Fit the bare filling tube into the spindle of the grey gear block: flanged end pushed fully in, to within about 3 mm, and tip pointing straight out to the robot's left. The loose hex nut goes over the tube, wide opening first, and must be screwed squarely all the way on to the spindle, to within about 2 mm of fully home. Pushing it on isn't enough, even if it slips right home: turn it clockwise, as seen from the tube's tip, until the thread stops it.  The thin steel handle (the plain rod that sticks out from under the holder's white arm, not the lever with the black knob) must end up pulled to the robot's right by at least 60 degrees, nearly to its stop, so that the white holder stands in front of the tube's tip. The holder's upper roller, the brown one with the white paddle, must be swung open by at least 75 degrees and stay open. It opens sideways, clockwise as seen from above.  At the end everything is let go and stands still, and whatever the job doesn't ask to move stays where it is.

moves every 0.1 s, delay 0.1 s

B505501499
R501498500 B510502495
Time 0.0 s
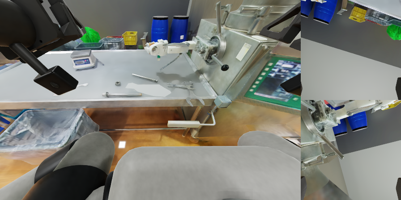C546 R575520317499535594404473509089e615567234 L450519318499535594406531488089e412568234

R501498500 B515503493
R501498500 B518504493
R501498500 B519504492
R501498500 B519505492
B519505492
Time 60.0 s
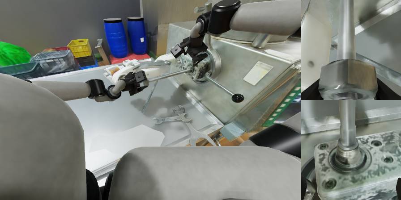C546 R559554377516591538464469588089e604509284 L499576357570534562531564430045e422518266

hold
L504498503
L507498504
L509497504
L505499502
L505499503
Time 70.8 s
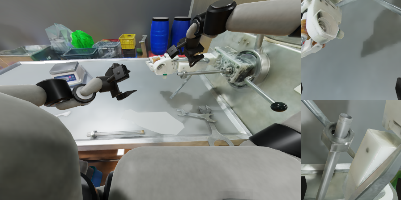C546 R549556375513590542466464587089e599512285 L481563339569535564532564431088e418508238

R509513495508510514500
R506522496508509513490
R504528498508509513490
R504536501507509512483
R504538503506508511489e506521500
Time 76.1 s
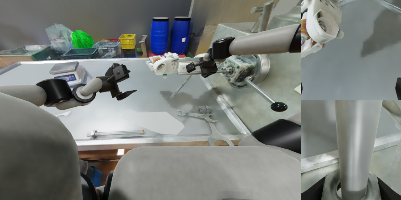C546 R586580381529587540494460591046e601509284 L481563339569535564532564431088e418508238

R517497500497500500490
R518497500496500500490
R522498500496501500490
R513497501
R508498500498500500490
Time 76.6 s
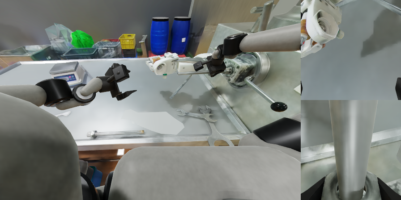C546 R596579381530589535495465594046e603509282 L481563339569535564532564431088e418508238

R509498500
R511497500498500500490
R509498500
R508497500498500500490
R508498500
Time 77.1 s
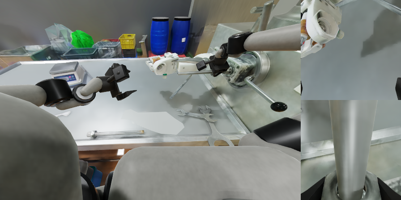C546 R599579381529590532495468595046e604509282 L481563339569535564532564431088e418508238

R509498500
R507498500499500499490
R505498500
R501498500
hold
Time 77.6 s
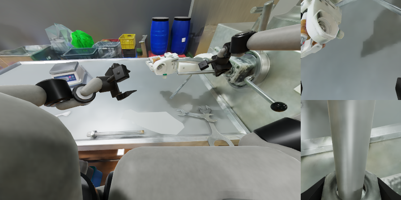C546 R602579381529590531495469595046e604509281 L481563339569535564532564431088e418508238

hold
hold
hold
hold
hold
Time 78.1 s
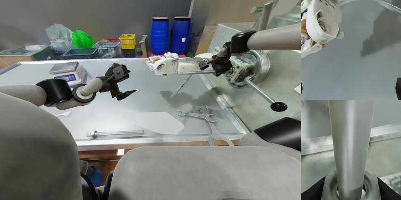C546 R602578381530590531495469595046e604509281 L481563339569535564532564431088e418508238

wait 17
R507499499498500500490
R514498498497500500490
R519497500497501500490
R517499500497501500490
R510501500
R508501501
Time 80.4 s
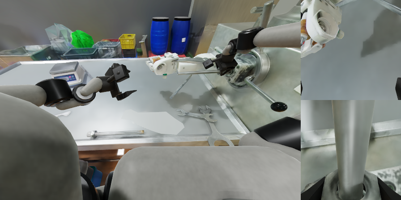C546 R609577381530592526495474596046e605509281 L481563339569535564532564431088e418508238

R508502501
R510501501
R510501500
R508501500
R509501500
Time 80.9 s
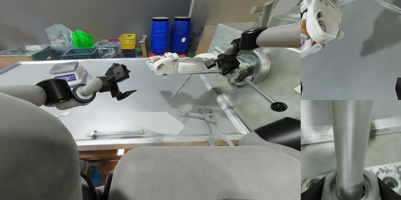C546 R611577381530592526494475597046e605510281 L481563339569535564532564431088e418508238

R511501501
R512499502
R508498502
R508499501
R508499501
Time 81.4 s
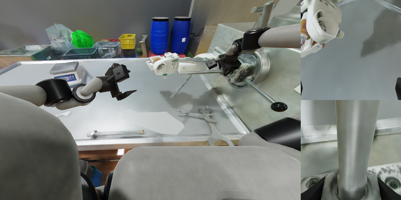C546 R613578381529592525493476597046e606511280 L481563339569535564532564431088e418508238

R508499501
R507499501
R507499501
R508499502
R507499501
R507499501
R507499501
R507499501
R507499501
R507499501
R508499501
R507499501
R507499501
R507499501
R507499502
R507499501
R507499501
R507499501
R507499501
R507499502
R507499501
R507499501
R507499501
R508499502508501500490
R508498503516501500490
R508498504521501501490
R508497504521501501490
R508497504521502501490
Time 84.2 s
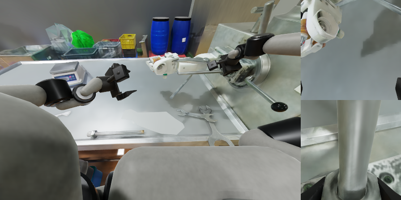C546 R613577382527586543492458590046e612514274 L481563339569535564532564431088e418508238

R508497504521502500490
R508497503521502500490
R508497503521502501490
R508497503521502501490
R508496503521501501490
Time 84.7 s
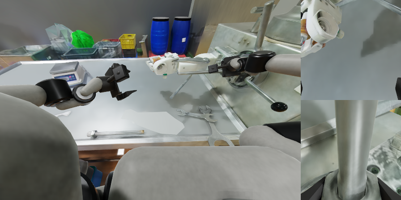C546 R613577383525568569493431572046e620524266 L481563339569535564532564431088e418508238

R508496503521501500490e510537486
R508496502521502500490
R509495502522502500490
R509497501521502501490
R509496501520502501490
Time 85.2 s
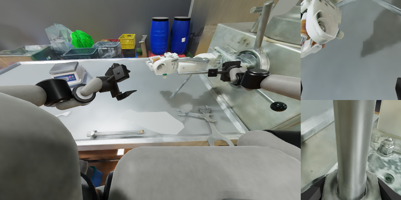C546 R612576384522542588494410544046e624537260 L481563339569535564532564431088e418508238

R510497500520503501490
R510498500512503500490
R509498500504502498490
R508498500
R508498501
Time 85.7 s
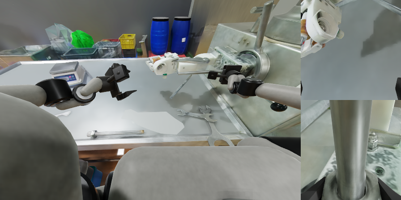C546 R613575384521524595495403525046e624541260 L481563339569535564532564431088e418508238

R508498501
R508498501
R508498500
R508498500501503500490
R508499500
R508498500
R508498500
R508498500
R508498500
R509498500
R509498500
R509498500
R508498500
R508498500
R509498500
R508498500
R508498500
R509498500
R508498500
R508498500
R509498500
R506499500
R503499499
R500500499
R500500499500502500539
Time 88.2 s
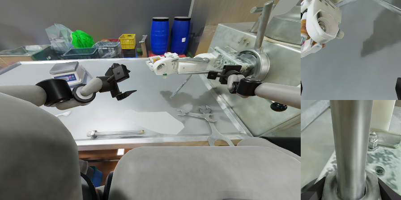C546 R613575384523524594496403525046e623540261 L481563339569535564532564431088e418508238

R500500499500501500539e500505498
R500499499500500500535e500506497
R501503499500500500515
R502509497
R501505498
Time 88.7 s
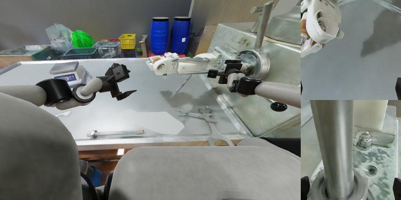C546 R613573384523523595495403524083e623540261 L481563339569535564532564431088e418508238

R500503499
R500502499
R500503499493501500500
R500503499485501499500
R498500500482501499500
R497493501484500499500
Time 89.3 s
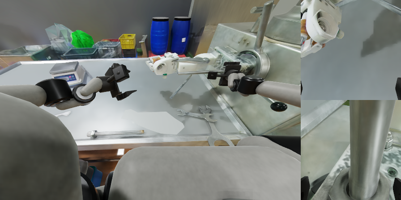C546 R613577383525537590496408539083e623539261 L481563339569535564532564431088e418508238

R498497500483500499500
R497500499482500499500
R497498500482500498500
R499497501482500498500e492479512
R499499500481500499500e491479513
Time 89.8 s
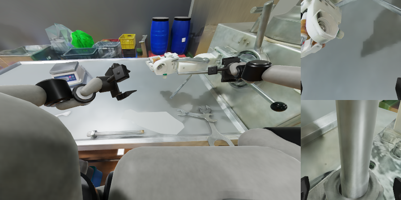C546 R613576383527562574495424565083e621530264 L481563339569535564532564431088e418508238

R498500499481500499500
R499504498481500499500
R499501499482500498500
R499498500482500498500
R497498500481500498500
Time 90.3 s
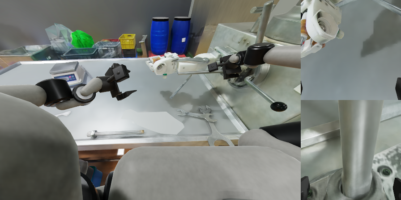C546 R613577382528582550495449586083e616519271 L481563339569535564532564431088e418508238

R497499499481500498500
R497503497481500499500
R497504498488500499460
R498502500496500499460
R497502499499499500460
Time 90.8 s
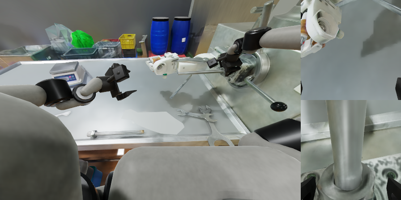C546 R614576381530591528496472596061e607512279 L481563339569535564532564431088e418508238

R498501501500499500460
R498500501500499500460
R498500501500499500460
R498501500
hold
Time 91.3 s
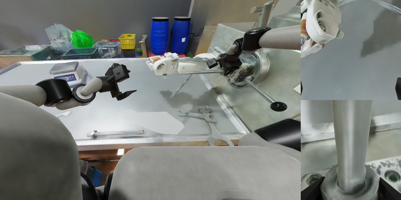C546 R613576381530592527496473596051e608512279 L481563339569535564532564431088e418508238

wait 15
R502500501507500500490
R503500502513499500490
R506499503517500501490
R508500501516501501490
R508499501517502501490
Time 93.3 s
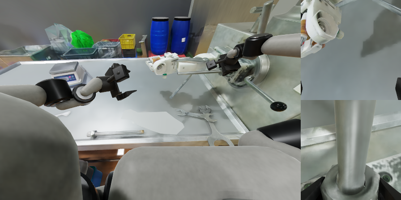C546 R612577382528586543492457590051e612515274 L481563339569535564532564431088e418508238

R507499501517502501490
R507499501517501501490
R507500501517501501490
R507499501517502501490
R507497501517502501490
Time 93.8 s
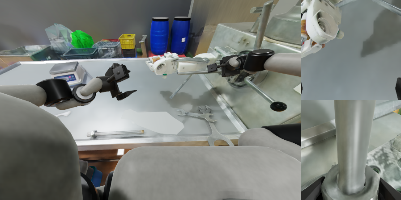C546 R611576383525571566493433574051e620525266 L481563339569535564532564431088e418508238

R507497501517501500490
R507499501517501501490
R507499501517502501490
R507498501517502500490
R507497501517502500490e502521493
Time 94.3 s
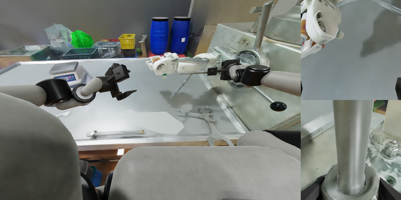C546 R611576383523549584494415552051e623536261 L481563339569535564532564431088e418508238

R508498501517501501490e501519495
R508500500517501501490
R508499500516501501490
R508499501509502500490
R508500501503502499490
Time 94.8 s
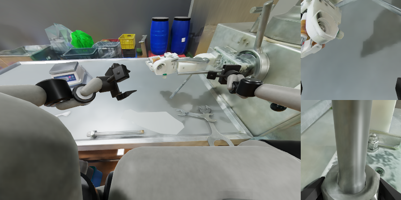C546 R611575383522524595495403526051e624543259 L481563339569535564532564431088e418508238

R508499501
R508499501
R508499501
R508499501
R508498501
R508498501
R508499501
R508499501
R508498501
R508498501
R508499501
R508499501
R508499501
R508498501
R508498501
R508498501
R508499501
R508499501
R508498501
R508498501
R508499501
R508499500
R508498501
R508498501500503500534
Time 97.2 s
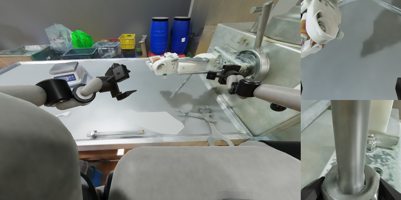C546 R611575384522523595495403524051e623543260 L481563339569535564532564431088e418508238

R508499500500503500534
R508499500500502500530
R501501500500500500510
hold
hold
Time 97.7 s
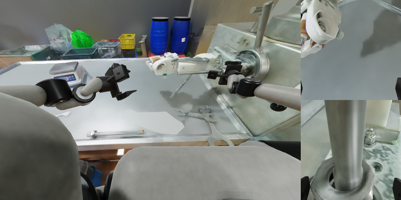C546 R613574384524522595495403524083e623542260 L481563339569535564532564431088e418508238

hold
R499503500492500500500
R498505499485501500500
R496499500483501499500
R494499500483500499500
R496501499483500499500
R495501499482500499500
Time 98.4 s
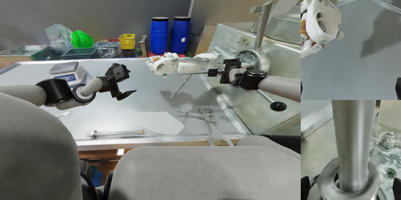C546 R613576383526546585496413549083e623538261 L481563339569535564532564431088e418508238

R494500499482500499500
R494500500482500499500
R495502499482500499500
R495503499482500498500e489479515
R495502498482500498500e488480516
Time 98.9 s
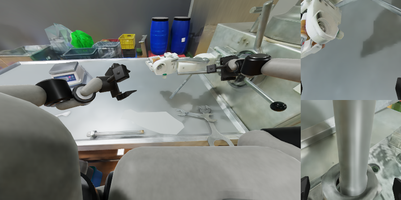C546 R611577382527570566495432573083e620527267 L481563339569535564532564431088e418508238

R495501499482500499500
R495505498488500500500
R498502500496499499500
R498502499
R498503499
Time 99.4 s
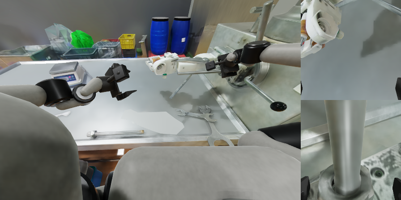C546 R610576383529580553495447584083e615520272 L481563339569535564532564431088e418508238

R499504498
R499504498
R499503499
R498503499
R499502500
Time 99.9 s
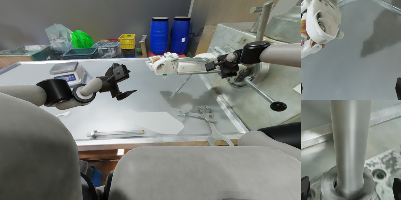C546 R610577382529581552494447585083e615519272 L481563339569535564532564431088e418508238

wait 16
R499502499497500500491
R498503499494501500491
R497502500493501500485
R496502500494500500490
R498503499496500500460
R500503499498500500460
